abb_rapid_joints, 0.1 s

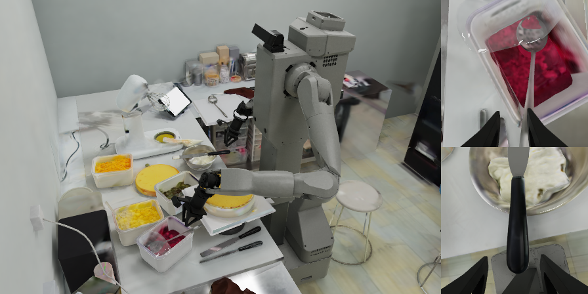R joints 47 -14 9 144 -55 -48 -45, 251 -164 131, 54 13 -83, -21 -94 -28, 48. L joints 21 55 -29 -98 92 54 -43, 638 383 179, 51 1 -86, 1 -100 -1, 26. Camera 900 1491 1321, -29 -77 -56, -94 35 0
T_ROB_R: MoveAbsJ [47.2,-13.7,8.6,144.0,-55.1,-47.7,-45.3], vmax, fine, tool0;
T_ROB_R: g_MoveTo 48.0;
T_ROB_L: MoveAbsJ [21.3,54.8,-28.6,-97.9,92.4,53.9,-42.7], vmax, fine, tool0;
T_ROB_L: g_MoveTo 25.8;

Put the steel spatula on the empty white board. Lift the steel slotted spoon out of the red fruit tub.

T_ROB_R: MoveAbsJ [46.3,-14.6,9.1,143.3,-54.9,-47.3,-46.1], vmax, fine, tool0;
T_ROB_R: g_MoveTo 49.4;
T_ROB_L: MoveAbsJ [38.9,56.7,-49.4,-92.3,96.3,54.4,-39.9], vmax, fine, tool0;
T_ROB_L: g_MoveTo 25.5;
